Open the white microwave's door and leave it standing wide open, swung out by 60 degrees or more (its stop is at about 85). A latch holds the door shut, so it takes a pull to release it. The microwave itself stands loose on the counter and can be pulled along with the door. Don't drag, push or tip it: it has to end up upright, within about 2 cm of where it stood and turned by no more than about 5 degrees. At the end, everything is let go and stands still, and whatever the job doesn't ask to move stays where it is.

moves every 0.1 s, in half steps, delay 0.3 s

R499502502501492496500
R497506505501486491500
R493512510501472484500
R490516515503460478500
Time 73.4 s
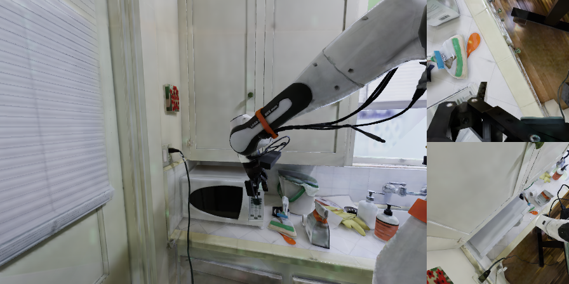C506 R552575394530595498437519425088e583469295

R488520518502452475500
R487522520503448473500
R487522520503446473500
R488522521503446473500
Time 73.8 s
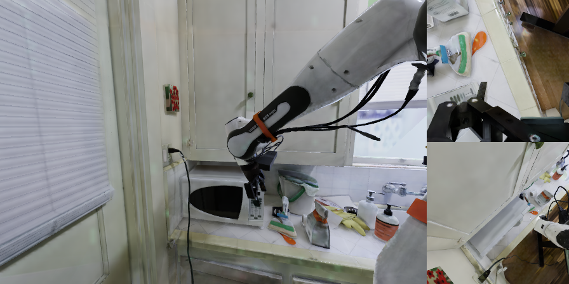C506 R551576395537593503447524418088e582469296

R488520521503446473500
R488518521503446473500
R487518520503446473500
R487518520502446472500
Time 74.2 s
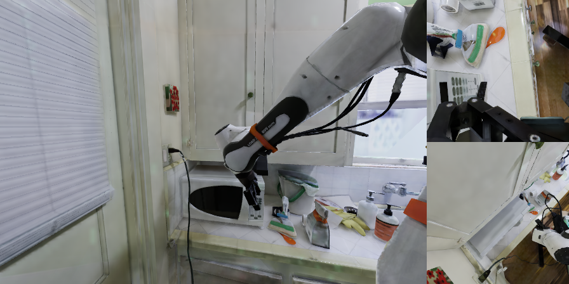C506 R549579398547587515473531409088e579469299

R485518519502446472500
R485518519502448472500
R485520519502448472500
R485520519502448472500
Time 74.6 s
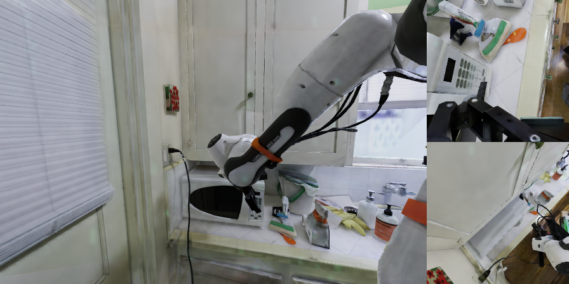C506 R548582400553580529501534406088e577469300

R483520518501446474500
R483518518501446474500
R482516517501446474500
R482516517502448472500
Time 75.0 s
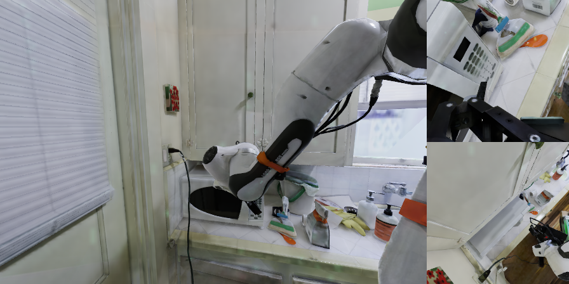C506 R546585403554571544529533410088e576469301

R482516517502448472500
R482518517502448472500
R483520515502448472500
R483520515502448472500
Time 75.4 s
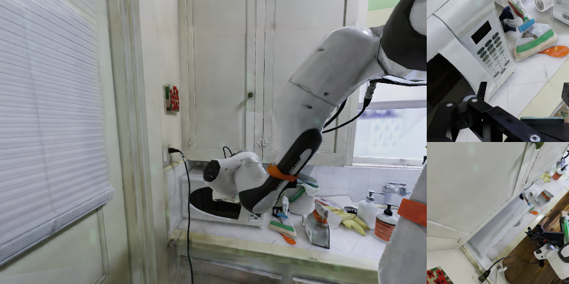C506 R544588406550564559555528422088e575469302

R481520514502448472500
R483518515501448474500
R486518514501452474500
R490516515498458477500
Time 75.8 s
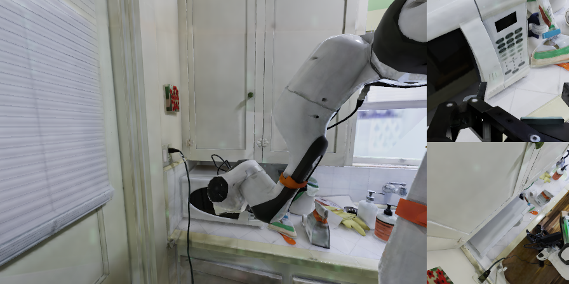C506 R541591408542556572577520439088e573470304

R493514514499464480500
R493514514498466482500
R493512514501466481500
R494514513501466481500
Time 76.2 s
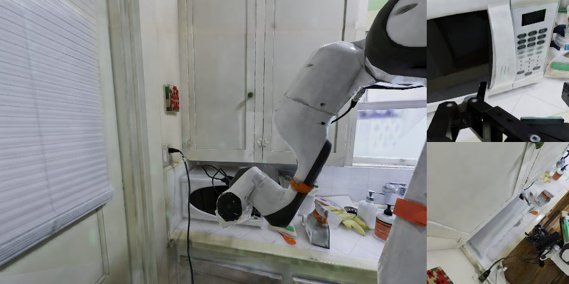C506 R539593410531550581591511459088e573470305

R499510509499476487500
R501508506497486493500
R504504505497494498500
R502500504
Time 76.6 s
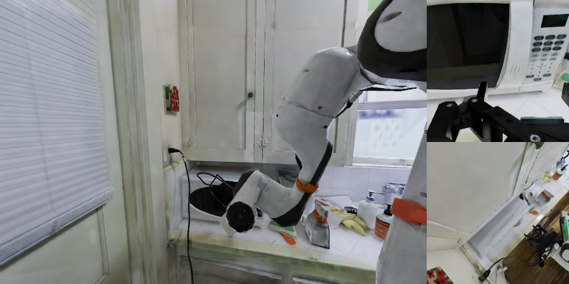C506 R537595412522547586596503474088e572470307

R505500503
R505500503
R505498503
R505498503
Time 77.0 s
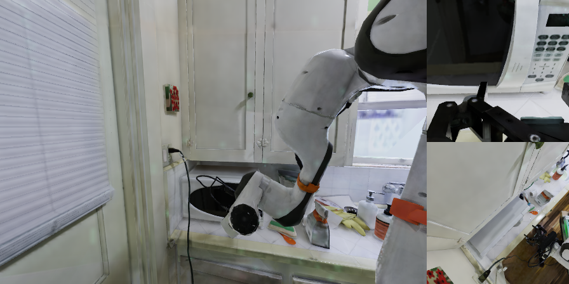C506 R537596412519546586598501478088e572470307

R501496503
R499494502
R497494501
R497494501
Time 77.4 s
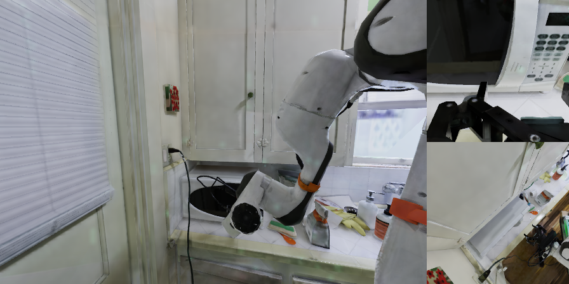C506 R538596412519547586598500479088e572470308

R497496501
hold
hold
hold
hold
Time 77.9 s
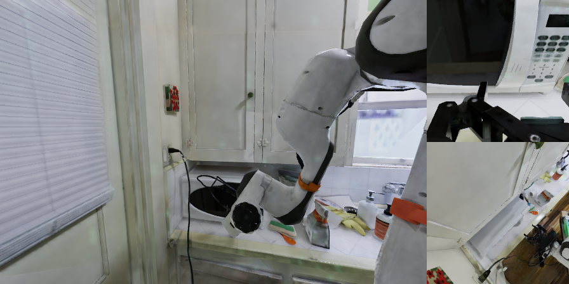C506 R537596412518547586598500479088e573470307

R508508527500498500480
R518516553500498500480
R525524570500496500483
R525534570499498502494
R517542562498500503494
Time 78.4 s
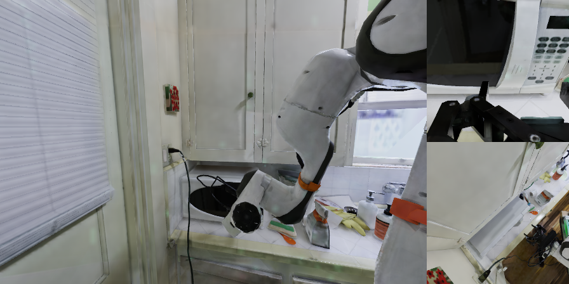C506 R538595414518547587598500480080e573470308

R506544552498502503494
R498542542499502504494
R495538535
R496534531
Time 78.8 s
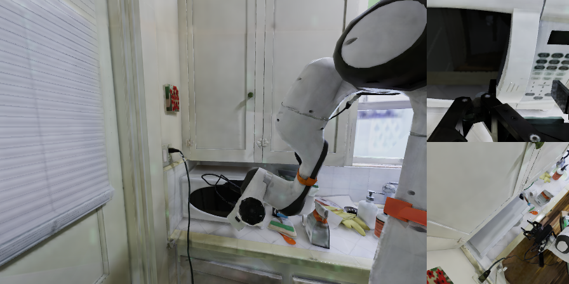C506 R542596423517546587598498482065e572471313

R498530528
R499528526
R499526523
R501524520
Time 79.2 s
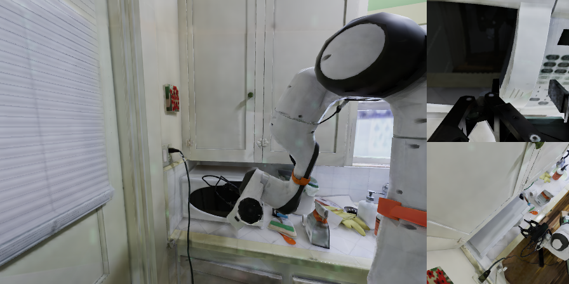C506 R542600427517547587598498482062e570473319

R499524519
R498522513
R498520511
R496518507
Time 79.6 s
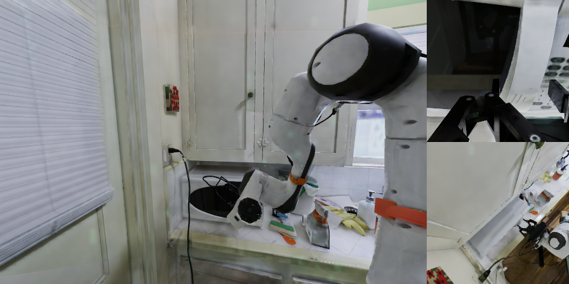C506 R543601430517547587598497482062e569474321

R497516505
R497514505
R498514503
R498514503
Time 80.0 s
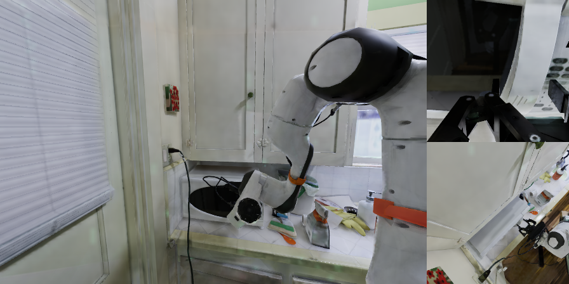C506 R543602431517547587598497482062e568474323

R498510503
R501506503
hold
hold
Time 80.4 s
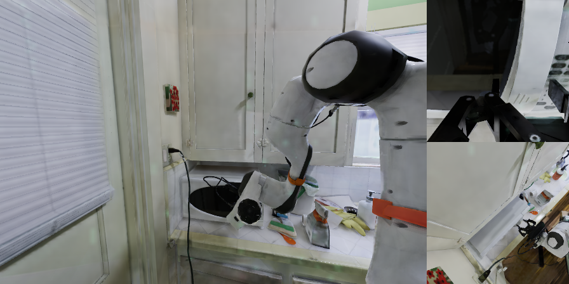C506 R543603431516547587598499482062e568475324

R500496500
R500496500
R501496498
R501496498
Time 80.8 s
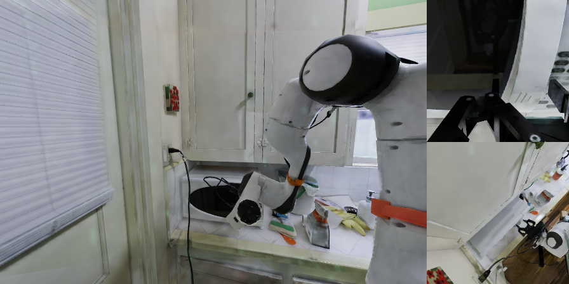C506 R543604431516547587598500481062e568475325

R501496498
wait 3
R499498497500500500460
R499498497500500500460
R499498497500500500460
R499498497500500500460
R499498497500500500461
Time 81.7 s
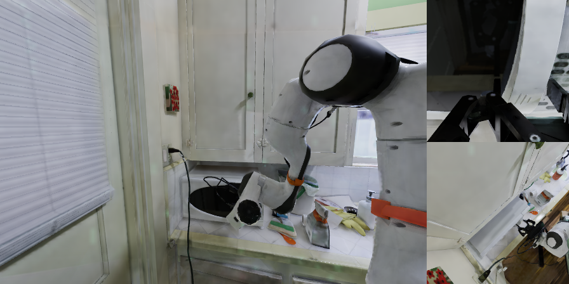C506 R543604432517547587598500481054e568475325

R501498498500500500464
R501498498500500500464
R501498498500500500464
hold
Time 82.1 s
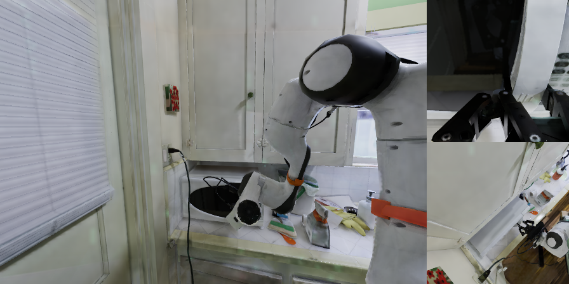C506 R542604431516547587598500481036e567475325

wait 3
R501500491500502500490
R501500484500504500490
R496500463500512500490
R489500445500518500490
R480500419498528499490
R470502398498532499490
R470502405498528499490
R465502409497528498490
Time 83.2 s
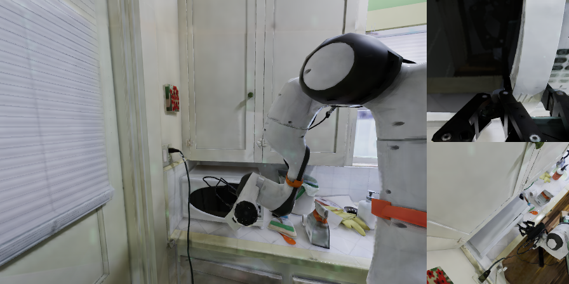C506 R542604429520546586597501477036e567475324

R463502415495528497490
R464502421496526495490
R458502419496528495490
R454502421497530493490
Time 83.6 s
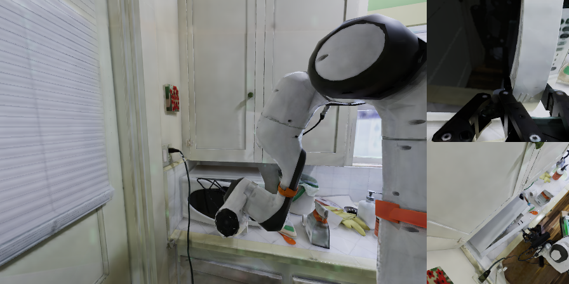C506 R537604416532546582593502462036e564474320

R457502428496530492490
R450502428496532492490
R445502427496532492490
R446502433496530492490
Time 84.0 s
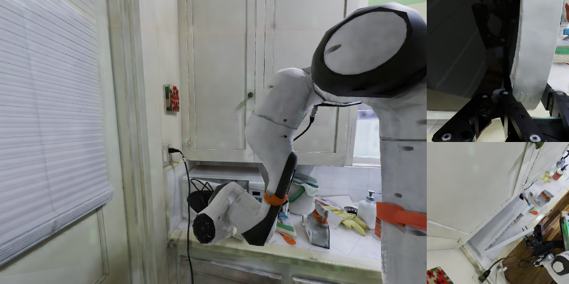C506 R530604404543547577586503450036e560475318

R440502431496532492490
R436502431496534492490
R446502444497528493490
R450502452497526493490
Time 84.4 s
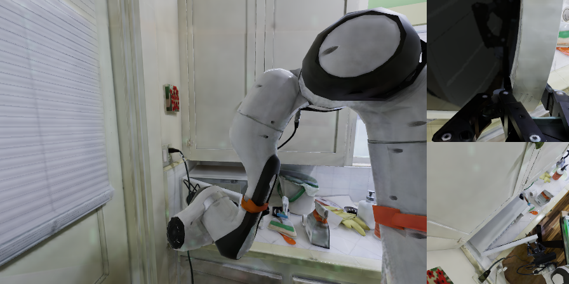C506 R523604395553548570579503438036e554477319

R456502458497522493490
R468502469497518493522
R478502478497514493522
R487502487497510493522
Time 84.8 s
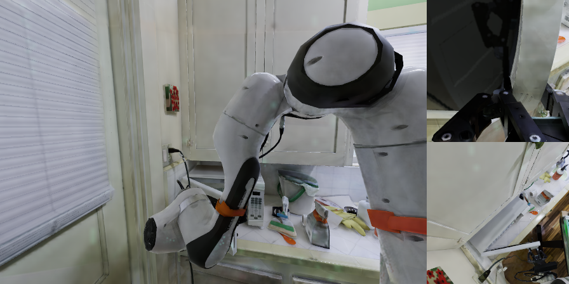C506 R515604388561548563571503429036e548480321

R489508488496506495515
R487514487494506498505
R487516487494506498500
R486514488494504498500
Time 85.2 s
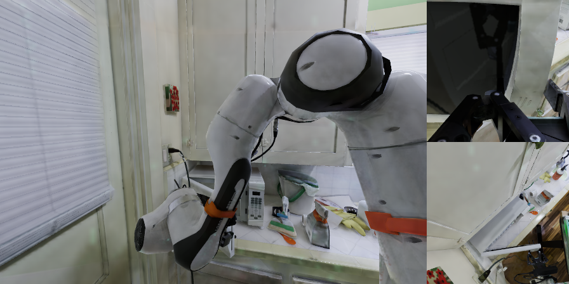C506 R514602386565546561568503426055e546482322

R489512495
R494508498
hold
hold
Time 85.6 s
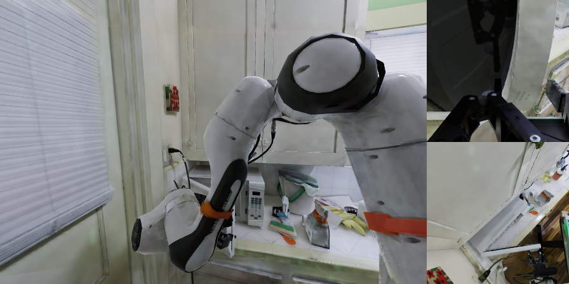C506 R512603384566547559566501425057e545482323

R502496501
R505494503500488500531
R509496504500478500531
R515496510502462501528
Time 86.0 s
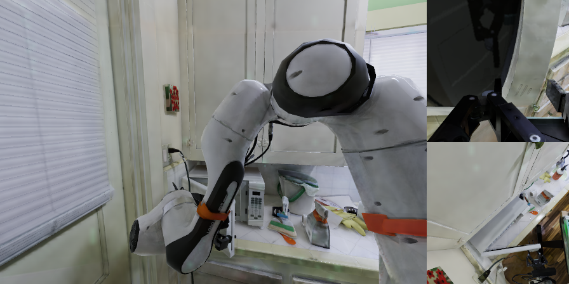C506 R512605384567547558566500425057e543484324

R519494518501448503519
R523490523502438504509
R529488524501436503500
R531486526501434503500
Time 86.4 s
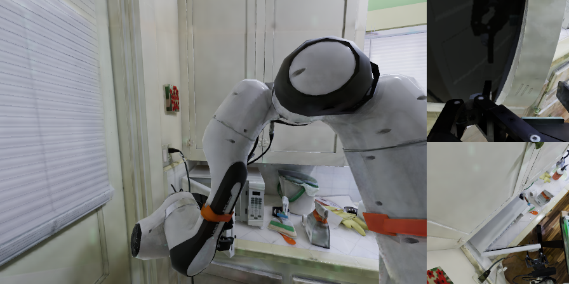C506 R512605385563546563571498430083e545482323

R532488521498436503500
R528490519498436503500
R526492515498436503500
R521492509498438503500
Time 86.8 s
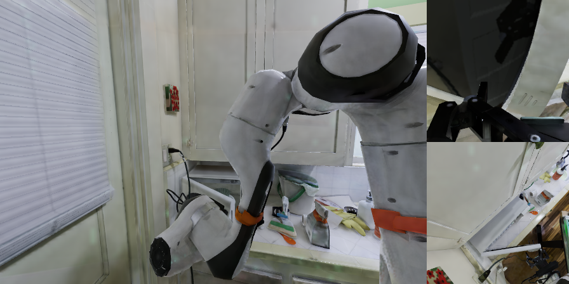C506 R513605389542546579588499453088e552478318

R516496501497438505500
R489498488495442504500
R465500477495446504500
R449502458495462504500
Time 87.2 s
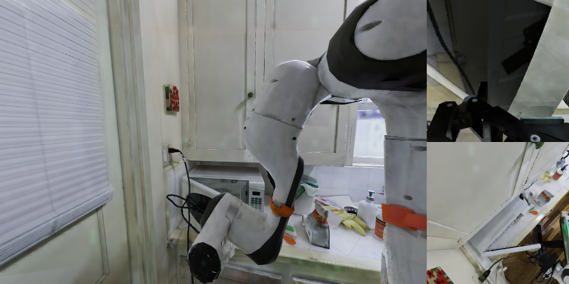C506 R513604394516545588598498483088e560473313

R441504444494478506500
R428504435496486507500
R417504430496492507500
R423506439495496504500
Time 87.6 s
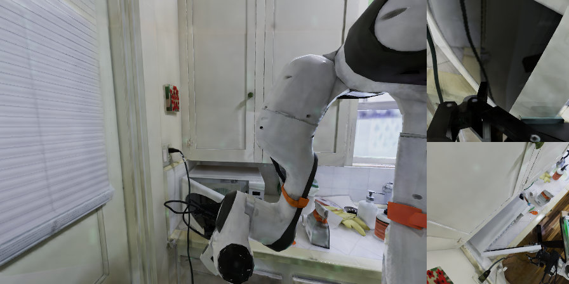C506 R508603393497545589600497505088e564472310

R421510445
R421516452
R427518458
R430520465
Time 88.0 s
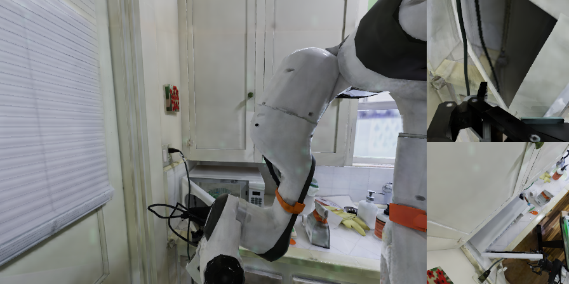C506 R497602385492546589600500509088e562472308

R438520470
R446520476
R457518478
R465516481
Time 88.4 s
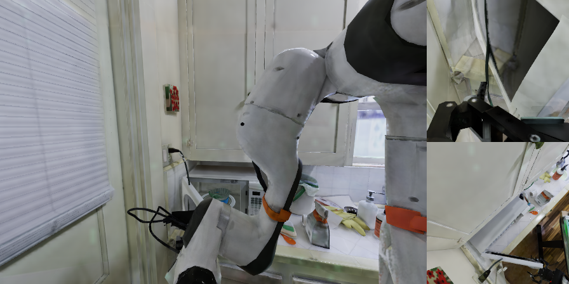C506 R485601380491546589600501509088e557474310

R477516484
R481514485
R484512487
R483512486
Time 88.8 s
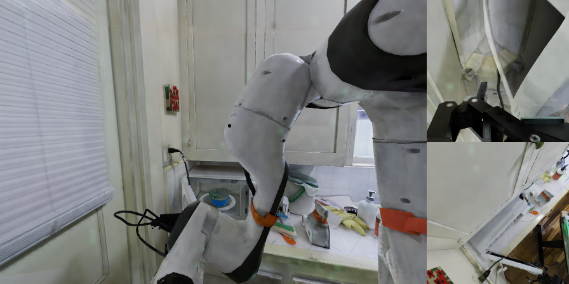C506 R479602378492546588600501509088e553475312

R483510486
R481510485
R486510486
R492510487
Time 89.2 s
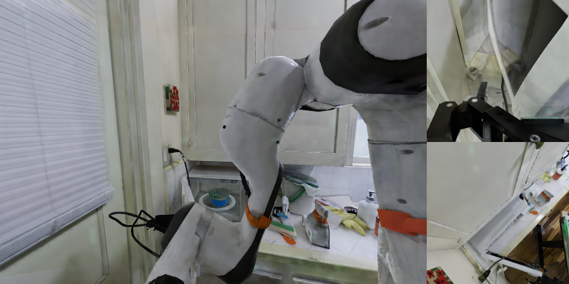C506 R475603377492546588600500509088e551476313

R498510489
R501510491
R504510491
R503508492
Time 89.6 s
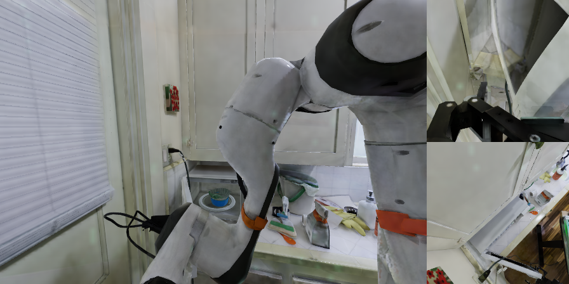C506 R473603377492546588600500509088e550477314

R503506492
R503504495
hold
hold
